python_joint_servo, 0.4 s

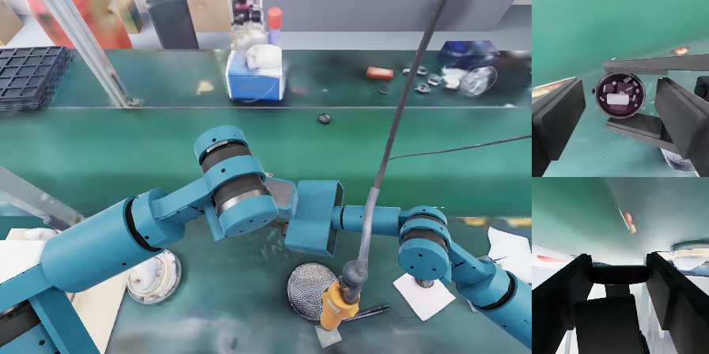R joints 137 -81 33 78 69 -43 -35, 546 -23 88, 27 83 -49, -96 26 -9, 39. L joints -137 -112 151 -65 -26 94 -52, 549 -18 107, 19 -14 -97, -27 -96 8, 52. Camera 324 -31 617, 51 2 -86, 1 -100 -2
right.servo_j([2.396, -1.420, 0.576, 1.363, 1.203, -0.757, -0.615])
right.gripper.move(0.039)
left.servo_j([-2.400, -1.963, 2.637, -1.139, -0.448, 1.640, -0.906])
left.gripper.move(0.052)

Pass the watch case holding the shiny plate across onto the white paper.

right.servo_j([2.362, -1.387, 0.596, 1.414, 1.169, -0.747, -0.572])
right.gripper.move(0.028)
left.servo_j([-2.431, -1.949, 2.614, -1.197, -0.476, 1.705, -0.916])
